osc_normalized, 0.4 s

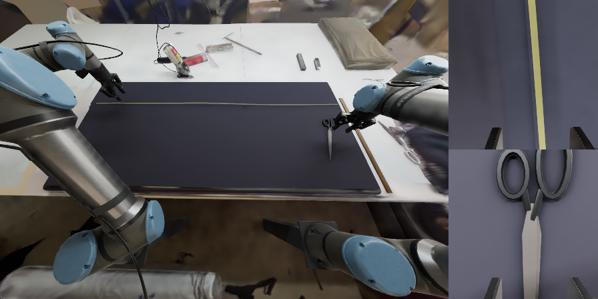R 498 -579 108, -1 0 -100, -28 -96 1, 56. L 729 638 103, 0 0 -100, 100 -7 0, 56. Camera 122 1 650, 43 2 -91, 2 -100 -1

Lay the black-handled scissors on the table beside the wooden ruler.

[0.041, -0.012, -0.069, 0.001, 0.000, -0.017, -0.26, 0.009, -0.007, -0.002, 0.000, 0.000, -0.005, -0.25]
